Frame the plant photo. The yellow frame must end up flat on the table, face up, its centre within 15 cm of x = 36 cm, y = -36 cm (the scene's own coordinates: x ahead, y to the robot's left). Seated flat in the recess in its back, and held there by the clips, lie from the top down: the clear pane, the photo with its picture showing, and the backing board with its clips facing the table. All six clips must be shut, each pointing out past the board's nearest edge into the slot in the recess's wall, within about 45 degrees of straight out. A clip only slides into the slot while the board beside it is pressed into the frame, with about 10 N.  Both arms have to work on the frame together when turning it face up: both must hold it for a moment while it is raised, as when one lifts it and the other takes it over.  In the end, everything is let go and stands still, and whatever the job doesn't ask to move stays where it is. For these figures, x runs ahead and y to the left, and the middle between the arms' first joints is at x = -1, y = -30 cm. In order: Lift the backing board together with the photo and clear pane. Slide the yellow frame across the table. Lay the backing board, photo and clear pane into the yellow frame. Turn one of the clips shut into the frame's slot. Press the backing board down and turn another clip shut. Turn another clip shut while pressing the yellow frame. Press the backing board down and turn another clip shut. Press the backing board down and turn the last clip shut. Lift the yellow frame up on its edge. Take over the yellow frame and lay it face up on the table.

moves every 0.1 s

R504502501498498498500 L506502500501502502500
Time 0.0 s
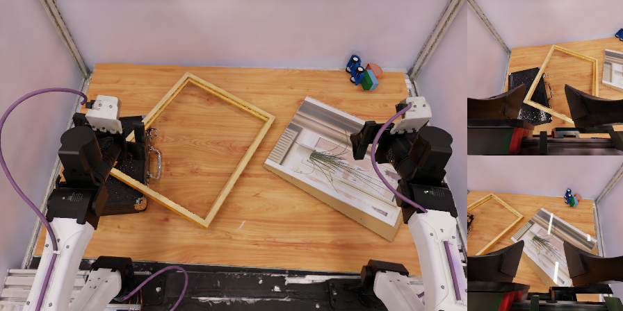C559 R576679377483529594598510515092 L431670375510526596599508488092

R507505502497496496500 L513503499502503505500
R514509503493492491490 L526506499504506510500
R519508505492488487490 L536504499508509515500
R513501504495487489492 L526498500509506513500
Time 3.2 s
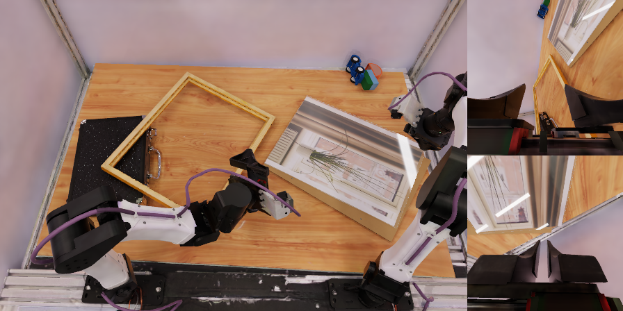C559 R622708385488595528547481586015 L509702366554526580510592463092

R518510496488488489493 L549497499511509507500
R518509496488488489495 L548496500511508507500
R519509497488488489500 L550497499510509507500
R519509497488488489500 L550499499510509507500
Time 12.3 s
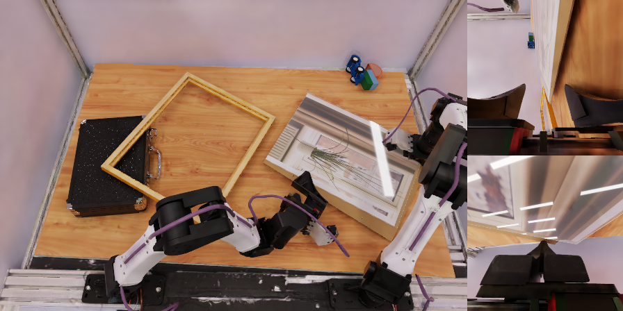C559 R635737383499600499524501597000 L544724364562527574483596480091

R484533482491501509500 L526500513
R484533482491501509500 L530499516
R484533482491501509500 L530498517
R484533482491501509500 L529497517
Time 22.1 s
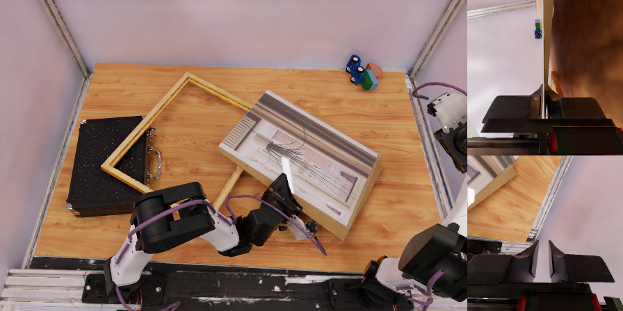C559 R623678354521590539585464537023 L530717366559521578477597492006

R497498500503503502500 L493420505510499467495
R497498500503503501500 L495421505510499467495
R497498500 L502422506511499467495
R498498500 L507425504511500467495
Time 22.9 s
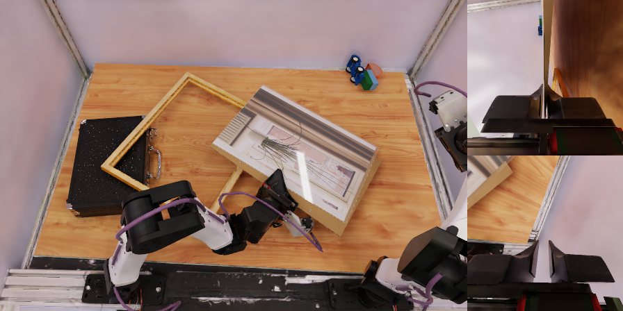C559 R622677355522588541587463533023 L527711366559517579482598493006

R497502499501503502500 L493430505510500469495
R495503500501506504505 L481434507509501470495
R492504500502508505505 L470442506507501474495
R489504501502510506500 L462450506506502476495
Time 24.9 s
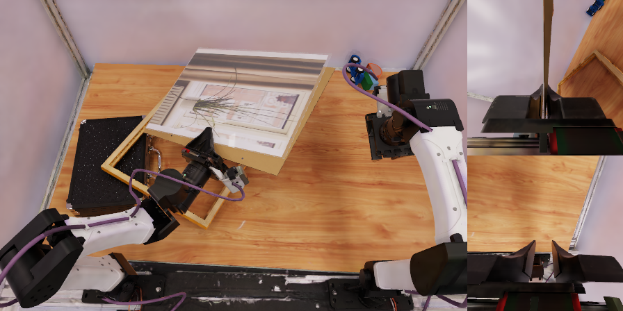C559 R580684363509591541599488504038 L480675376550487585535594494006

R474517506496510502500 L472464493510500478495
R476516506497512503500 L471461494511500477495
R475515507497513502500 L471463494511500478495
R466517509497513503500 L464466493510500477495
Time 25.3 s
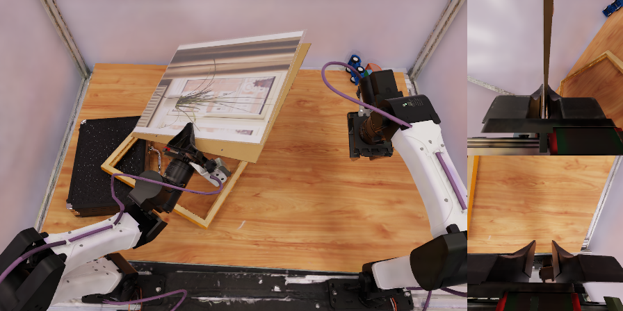C559 R569688365506592539600494497038 L470670376543479588548587497006

R474516508497510502500 L471469493510500480495
R475513510498511502505 L472468493510500480495
R473510511499512503505 L473469493510501480495
R464511512499512503500 L467470493509501479495
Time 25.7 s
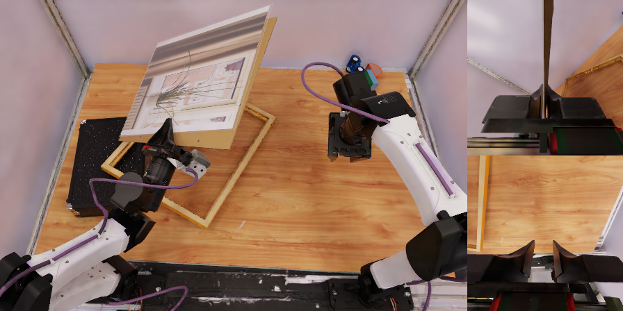C559 R558691366504593536600499490042 L458665376533472590561579502006

R473509512499510502500 L474473494509501483495
R474509512500511502500 L475472494509501482495
R473509513500512502500 L476473495509502483495
R464510514500512503500 L471473495508502481495
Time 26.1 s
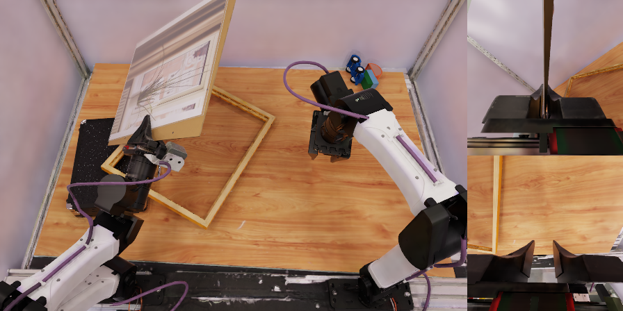C559 R547694369501594535598505483042 L446661376523468592571570506006

R472510512500509502500 L477474495509502485495
R473510512500510502506 L485473495510503487495
R471510513500511502506 L494473497511505489495
R462511514500511503500 L496473498510506490495
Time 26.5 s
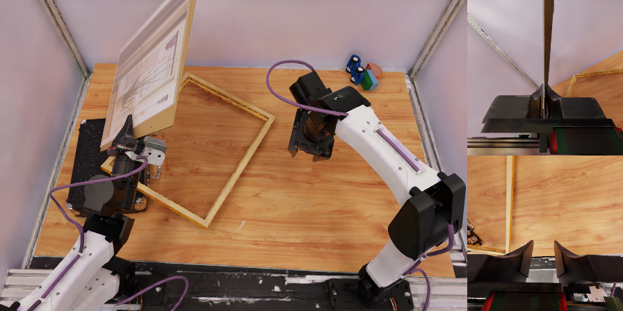C559 R538696371499594535597509477048 L438660376515467593577563509006

R471511512500509502500 L498472497511505492495
R473513512500510502500 L500469496512504494495
R473513513500511502500 L505467496514505495495
R464515515500511503500 L506466496515505496495
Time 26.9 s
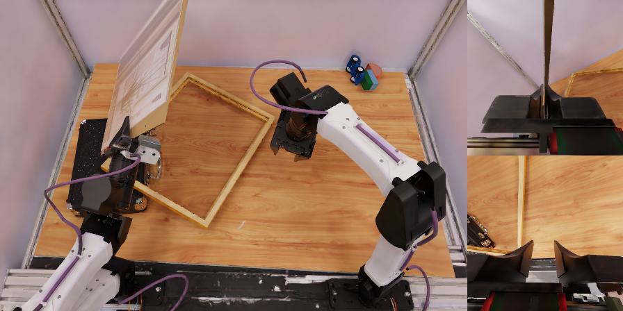C559 R526699374496594534594515469048 L436662376515470594580560507006

R462524515499509501500 L505466496515504497495
R466531515498509499500 L505465496515503497495
R469534516498509499500 L504465496515503497495
R481526513499508498500 L502464494515502496495
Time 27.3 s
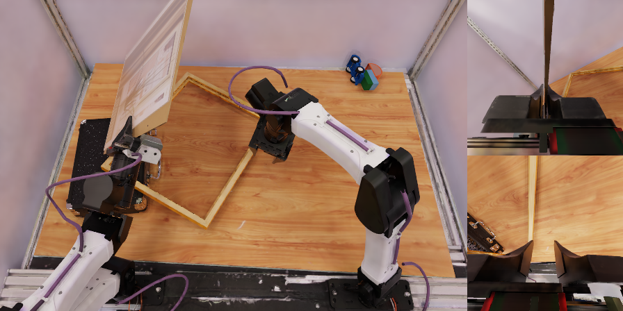C559 R514707377495595532591517463048 L438663377517471594580560504006

R483524513500507498500 L500461492516501496495
R484521512500506497500 L499460490517501496495
R483522514500506497500 L498464491516500497495
R485524512500505496500 L498472492513500497495
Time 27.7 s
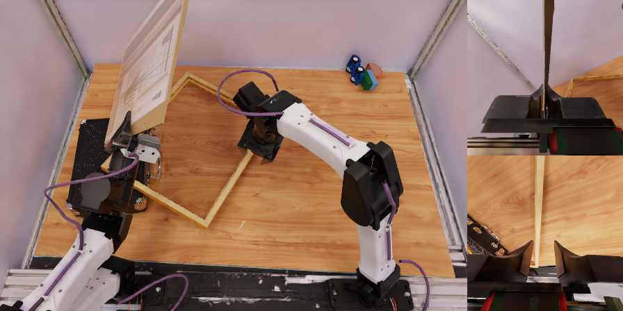C559 R507712379495595531589518458048 L438657376517463591581558508006

R491523509500504496500 L498481494509499498495
R496517508500504496500 L498488496505499499495
R497513508501503496500 L498494497
R497512509501503496500 L498499499
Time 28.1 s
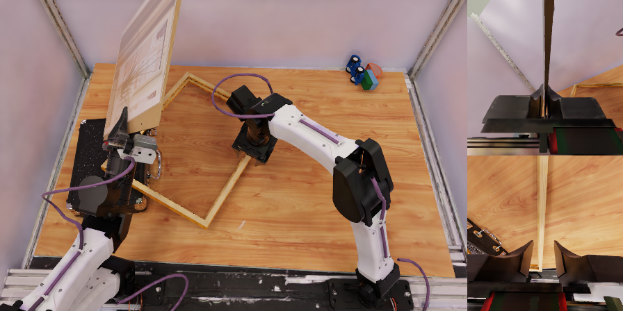C559 R503716380495595530588518456048 L438652375517457589582555512006

R497514507500502495500 L499502500
R498515507500502495500 L499503500
R499515506500502495500 L498503500
R500515505500502495500 L498503500
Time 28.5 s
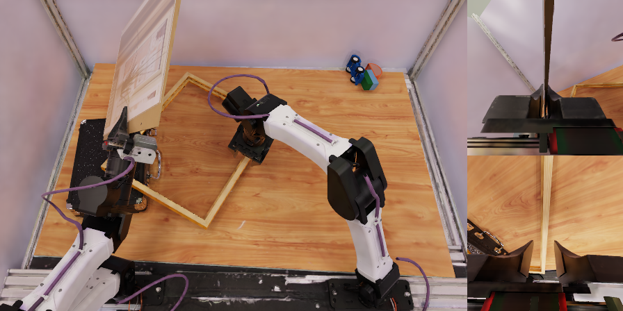C559 R501718381495595530587518455048 L438652375517457589582555512006

R502512505500502495500 L499503500
R503510505500501495500 L499503500
R505509505501501495500 L499504501
R506508504501501495500 L499504501
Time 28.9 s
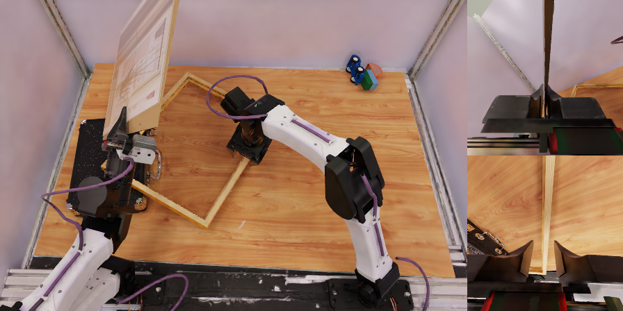C559 R500718382495595530587519454048 L438652375516456588583555512006

R506509504500501494500 L501505502
R507509503500501494500 L501504501
R506508502500501494500 L500503501
R507506499499500495500 L500502501
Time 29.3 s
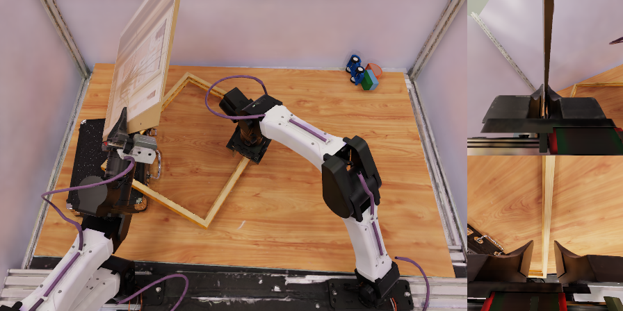C559 R501720383498595531587517453048 L437653375516457589582556512006

R505503498499500497500
R503500498
R502500499
hold
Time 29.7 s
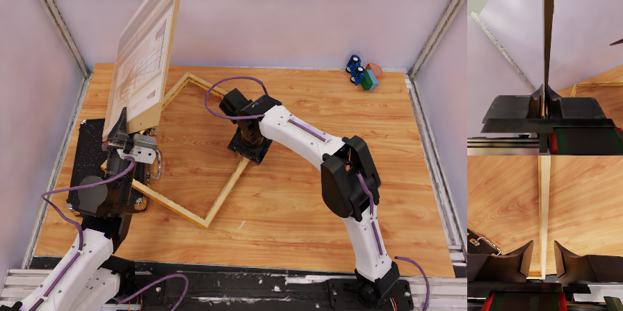C559 R502721383500595530587514453048 L437653375516458589582556512006

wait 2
R496514499
R491529499500502500500
R491530499
R492531498500502500495
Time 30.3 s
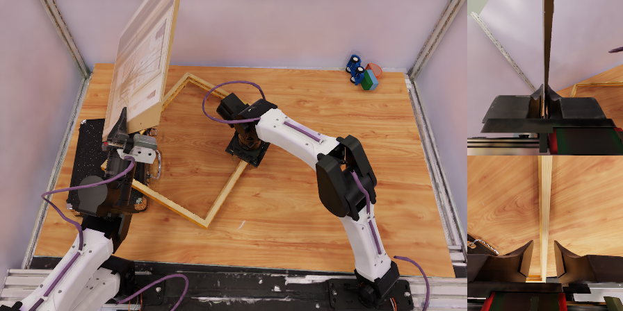C559 R500724383501595530587514453048 L437653375516458589582556512006

R495525499500501501495
R496517502501502502491
R497514502501501502495
R498512501501501501493
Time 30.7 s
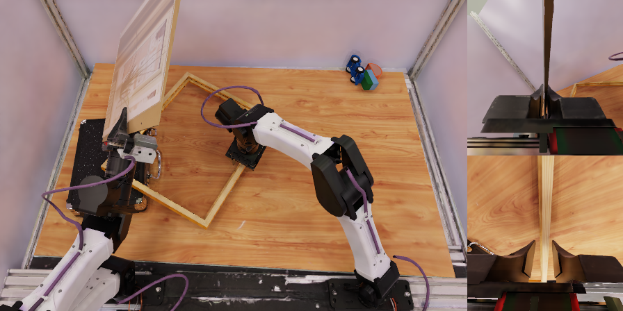C559 R499729382501595530587514453038 L437653375516458589582556512006

R499511500
R500510499
R500509499
R500509498
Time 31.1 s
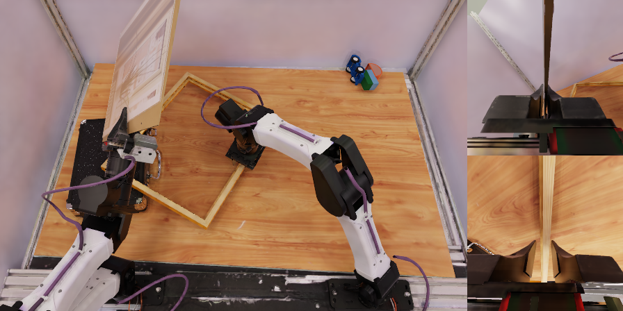C559 R499729383500595530587515453035 L437653375516458589582556512006

R501509498
R501507498
R500504500
hold
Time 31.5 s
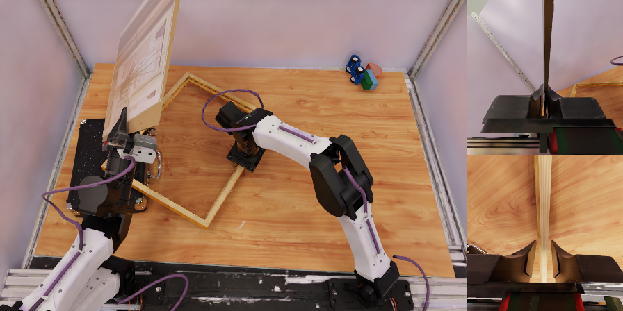C559 R499732382501595530587514452035 L437653375516458589582556512006

hold
hold
R500500499500500500464
R500500499499500500464
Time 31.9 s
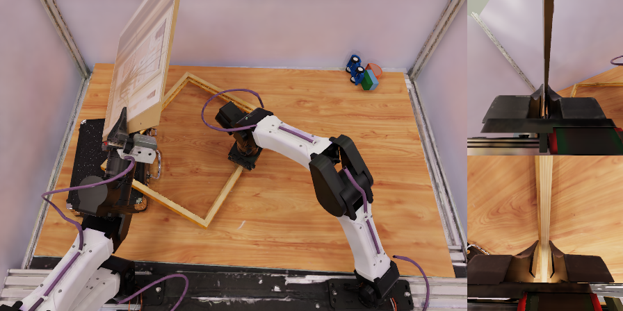C559 R499732383501595530587515452022 L437653375516457589582556512006

R501500499499500500478
R500500499499500500480
R500500499499500500479
R500500499499500500479
R502495499
R505490499
R518483500500497500490
R531477500500494500490
R531477499500494500490
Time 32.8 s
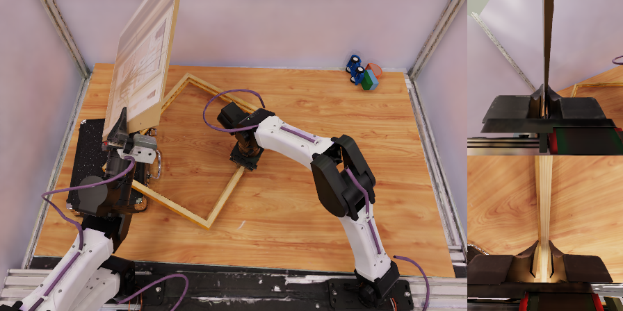C559 R500732382501595530587514453021 L437653375516457589582556512006

R539475500500492500490
R541476502501491501490
R542476502502489502490
R545477504503488503490
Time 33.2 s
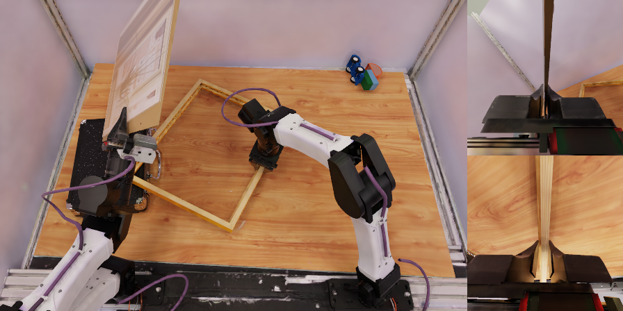C559 R514730380503596526589509456021 L437653375516457589582556512006

R543478507504487504490
R538479509506486505490
R536479510506486506490 L502502501499501499495
R535478511507486506490 L504504503499502498495
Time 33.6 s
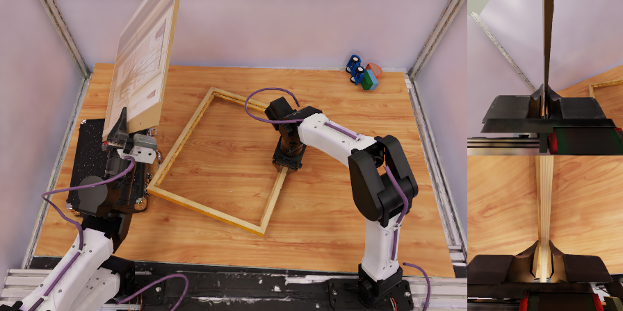C559 R532731379505597523593504465021 L437653375516457589582556512006

R533478512507486507490 L505505504498502498495
R533478512508486507490 L509508506497504496495
R534479513509485506490 L514509507496506494495
R532480513509485506490 L516509508495507493495
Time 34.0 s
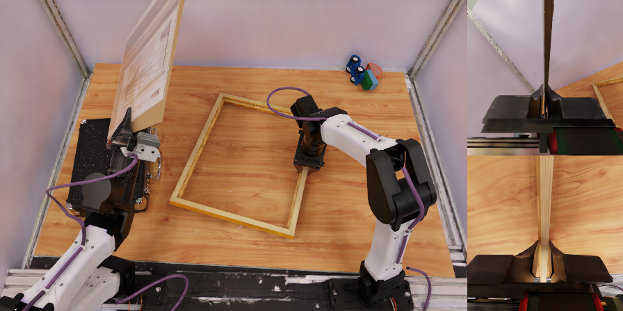C559 R544731379504597523596503472021 L439655377517460590583555509006

R533481513509485505490 L517509509495507492495
R534482514510485505490 L516507509495507491495
R533482513510485505490 L516504509496507491495
R535483513510485505490 L516501509497507491495
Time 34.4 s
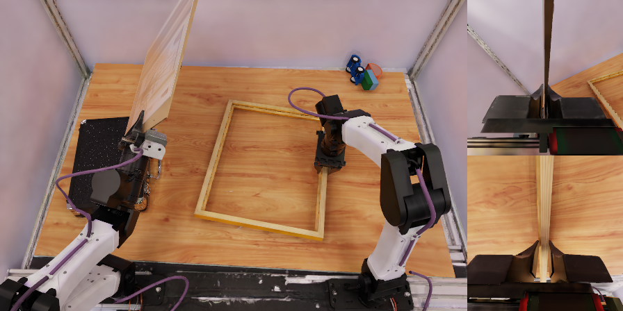C559 R560731379503597523598501482021 L445663380522468592586551498006

R535483514510485504490 L516497508498507490495
R534484514510485504490 L516494508499507490495
R535485513510485504490 L516490508500507489495
R536486512510484503490 L517487509500507489495
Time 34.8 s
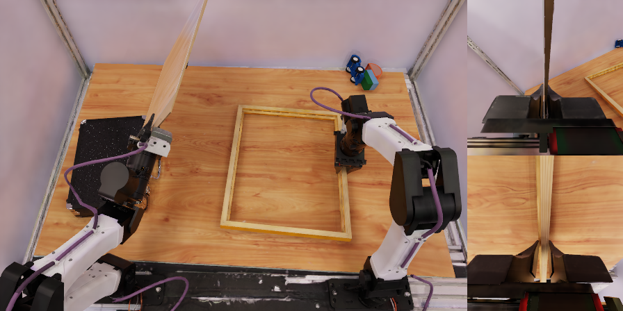C559 R573731379502597524600500490021 L449669383525475594588546489006

R535487511510484503490 L517484508501506489495
R537487511510484503490 L517483508501507488495
R538488510509484502490 L517485509501507488495
R537489510509484502490 L516486510501506488495
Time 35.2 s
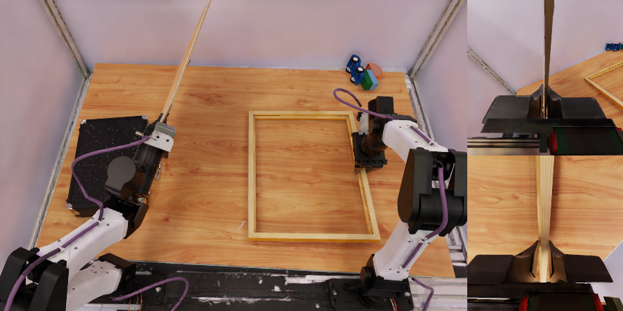C559 R587732379501597526600500499021 L453672386527479594590540483006

R535492510509485502490 L519487510501507489495
R530494510508485502490 L520485508501508489495
R525497509508486503490 L518482507502507489495
R518498509507488503490 L515479506503507490495
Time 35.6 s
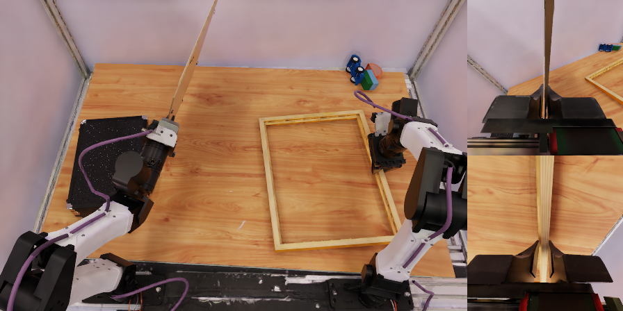C559 R598732380500596529600498508021 L457676388530483594592533477006

R512502509506490504490 L517479506503507490495
R507504508505491504490 L517481507503507491495
R505505507505493504490 L518482507503507491495
R505504506504494503490 L517482506503507492495
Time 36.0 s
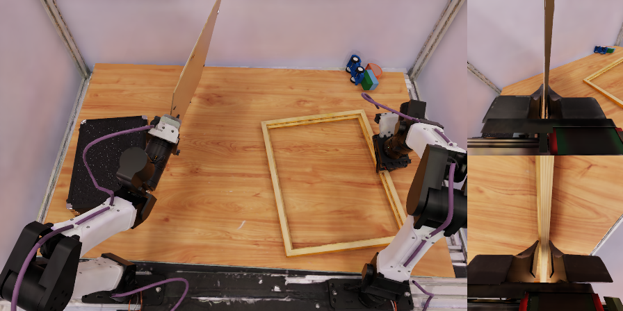C559 R602734381498595531599498513021 L459677390531485594592528474006

R505504504504494502490 L516481505504507492495
R503504503503495502490 L515478504504507492495
R502505502503496502490 L516478505504507492495
R501504501502496501490 L515477504504507492495
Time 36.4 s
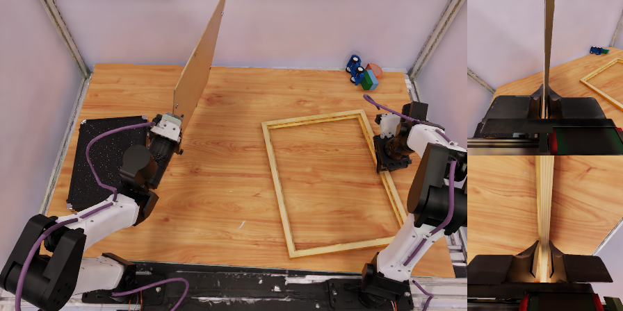C559 R602736381496595532599499514021 L461679391534486593592524470006

R501503501503496501490 L513477503505506493495
R502501502503496500490 L511478502505505494495
R503500502503497500490 L509477501506504495495
R503499502503497500490 L508476501506503496495
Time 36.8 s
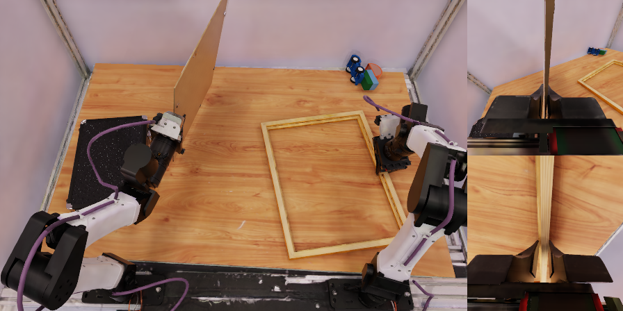C559 R602736381495595532599500514021 L462679392535487593592522469006

R503499502503497500490 L508476501506503496495
R503499502503497500490 L508476501506503496495
R502499502503497500490 L507478501506503496495
R502499502503497500490 L504484500504502497495
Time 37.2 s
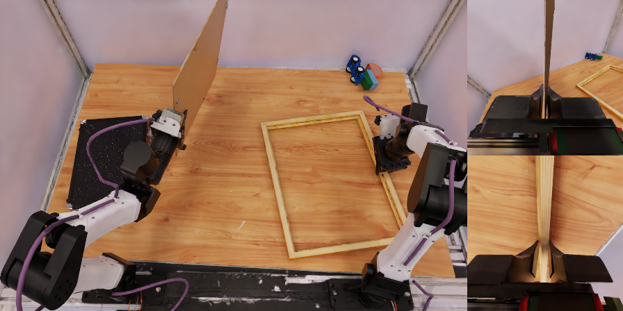C559 R602736381495595532599500514021 L464674392536482591592521468006

R503499502503497500490 L502493499502502498495
R503499502503497500490
R502499502503497500490 L500503499
R502499502503497500490 L499504500
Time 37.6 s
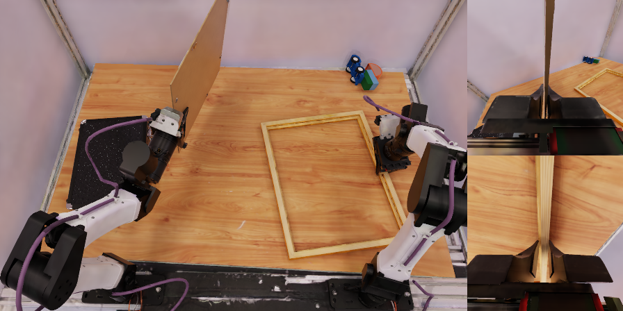C559 R602736381495595532599500514021 L465672392537479590592520466006

R502499502503497500490 L498504500
R503499502503497500490 L498504500
R503499502503497500490 L498504500
R503499502503497500490 L499504500
R502499502503497500490 L499504500
R502499502503497500490 L499503500
R503499502503497500490 L499503500
R503499502503497500490 L500503499
R503499502503497500490 L500503499
R502499502503497500490 L500503499
R502499502503497500490 L499502500
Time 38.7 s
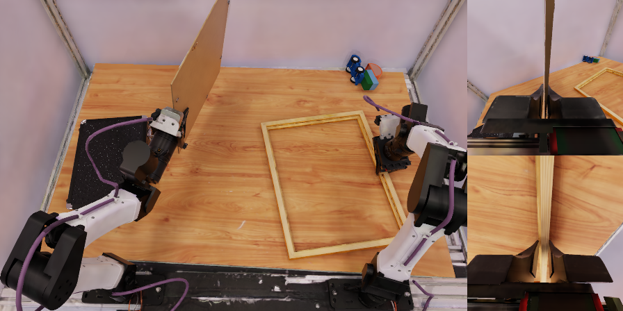C559 R602736381495595532599500514021 L465673392538480591592520466006

R503499502503497500490
R503499502503497500490
R502499502503497500490
R502499502503497500518 L500504500499500498495
R503499502503497500518 L500507500497500496495
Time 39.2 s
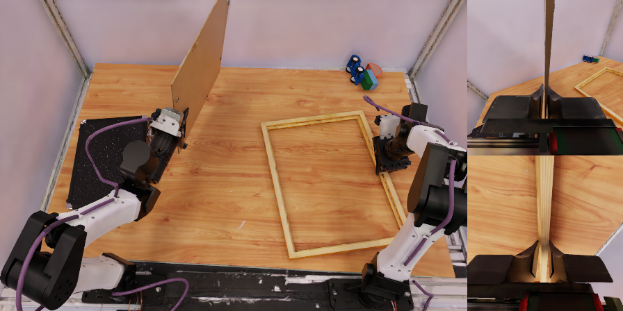C559 R602736381495595532599500514029 L465673392538480591592520466006

R503499502503497500519 L500515501494502490495
R503499502503497500500 L500523502491503486495
R503497502502498500500 L500526502491503486495
R503495502 L500526502491503487495
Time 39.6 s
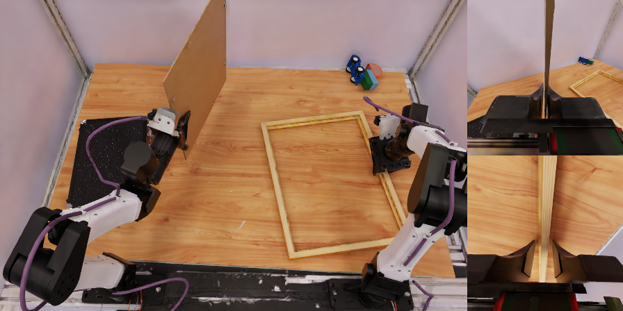C559 R602736381495594533599500517040 L465678392537483591593508463006

R502485502502499500506 L501525502494502491495
R501474501501500500506 L501524503497502494495
R500467499501500500511 L501526502498501497495
R500459499502500500507 L500528501497501499495
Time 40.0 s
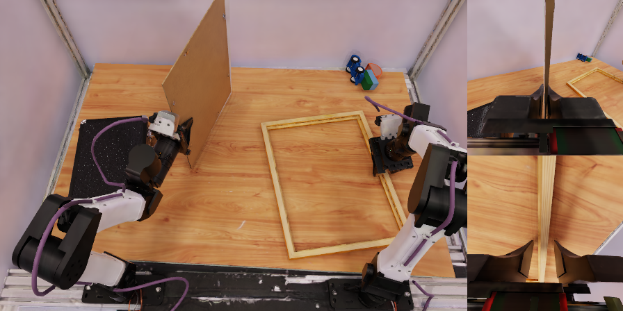C559 R602735380494595531598500517050 L466685393538488592592502462006

R500448496505500500518 L499528499496500500495
R500441492506500500514 L498530498494500501495
R500443489506501501510 L498535497491500502495
R498444485510501502506 L497544496487500503514
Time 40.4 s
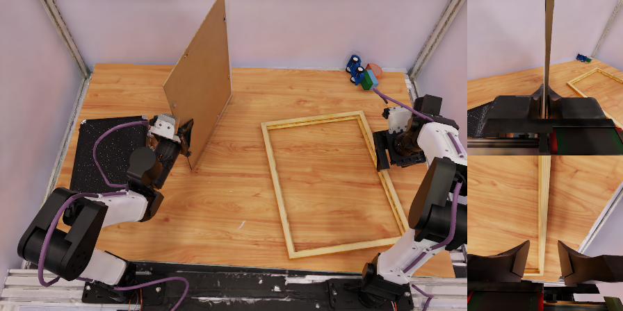C559 R603722378496593536599498517066 L466686393538485591592501462006

R497447480514501504505 L497553495483500505509
R495454478514500504500 L497557495482500506508
R493457474515500505505 L498561498481500506500
R491459474515499506505 L499560501481500506500
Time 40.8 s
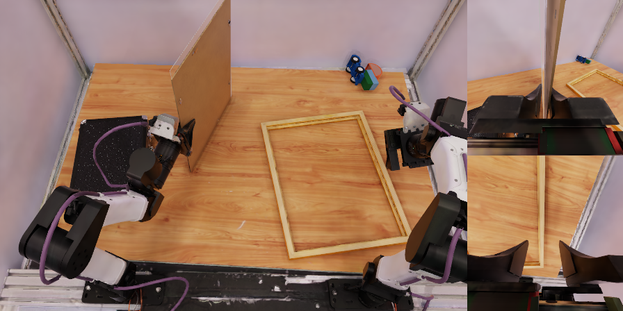C559 R605708372497586550599495514073 L466686394538484591592501462015

R491465476513499506500 L499558502482500506500
R491462475515499506505 L502552510484500505500
R490460475516498506505 L505547518486500505500
R489465476514498507500 L506544521487500504500
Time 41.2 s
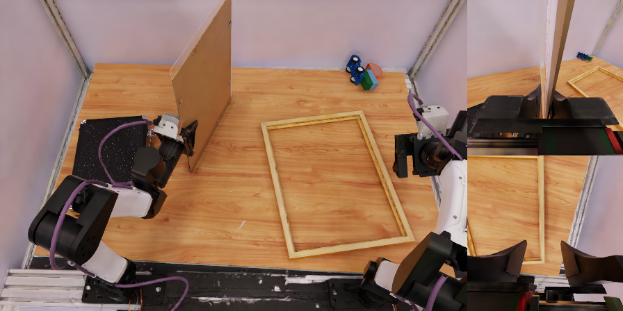C559 R605698365497577563599495511079 L468690397538487591592501461015

R489463475515497507506 L508539524487500504500
R487463475516496507505 L508538524487500504500
R487467476514496507500 L507538523487500504500
R486464475515496507505 L506541521486500505500
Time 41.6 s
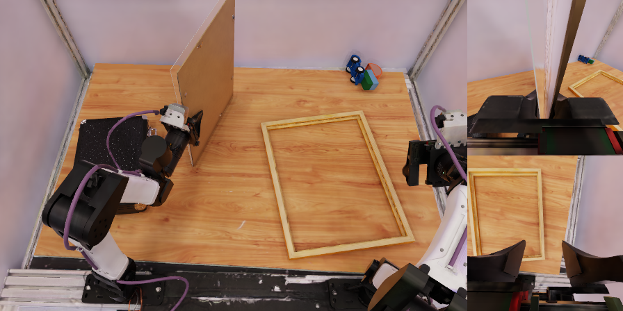C559 R606687357497567575600495508085 L471689404538485591592501461015

R484462476516495507505 L505544518485500505500
R485465478515495507500 L504544515485500505500
R484465482514494505500 L502545512484499505500
R483466487513493504500 L501546508484500505500
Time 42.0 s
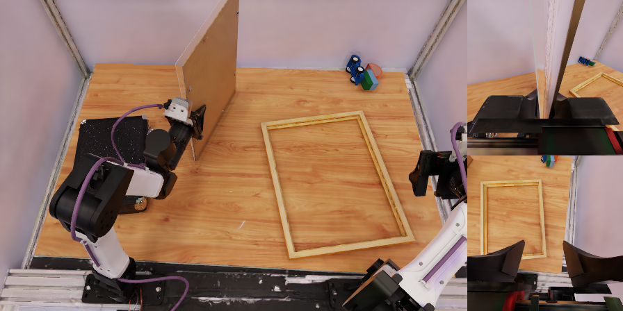C559 R606681350497558581600497505089 L472689408538483591592501461015

R484471493510493504500 L497548497478500508500
R485478497508494503500 L494549489472499510500
R485483500506494503500 L491549482468499512500
R487485501505495502500 L489545477467499512500
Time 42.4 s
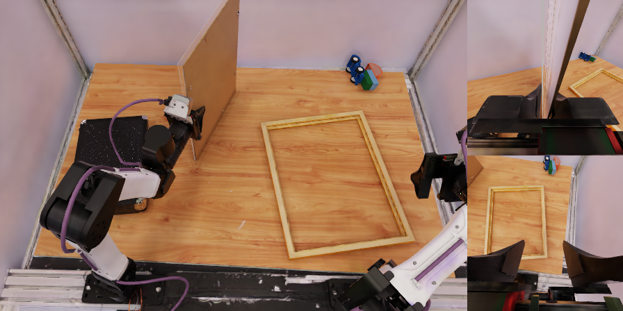C559 R605677348495553584600499507089 L472689407539491592592501461015

R488486501504496502500 L490549480470499511500
R489486501504497501500 L492558485471499510500
R491488501503498501500 L494561491475499509500
R494491500 L495557493478499508500
